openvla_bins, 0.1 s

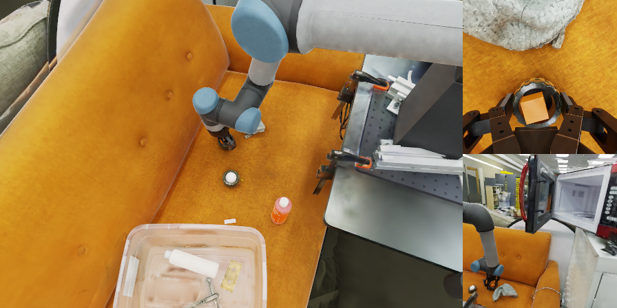R -21 -47 1233, 19 37 91, 61 68 -41, 57. Camera 1102, 0 -44 -90

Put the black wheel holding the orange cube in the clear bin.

128 127 125 128 128 128 111
